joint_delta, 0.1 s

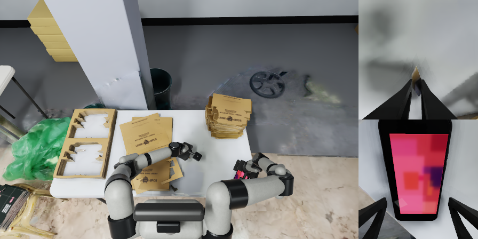R joints -49 62 -84 -71 -57 -32 -20, 301 -409 36, 0 0 -100, 51 86 0, 89. L joints -36 10 -70 -75 -31 24 -58, 418 -71 29, 0 -18 -98, -86 50 -9, 13. Camera -81 -35 1260, 53 1 -85, -1 -100 -1

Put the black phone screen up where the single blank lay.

R478519492477515485483501 L510489505525487487514487
